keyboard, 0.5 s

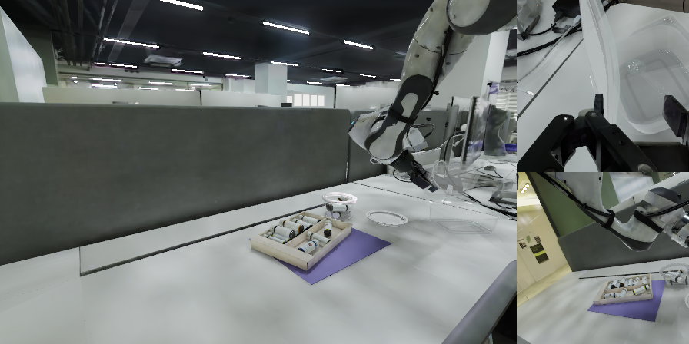R 590 224 842, 81 59 -5, -30 34 -89, 55. Camera 361, 0 21 98, 100 1 0

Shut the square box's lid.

> d11 f29 s33 i23 e15 l7 x12
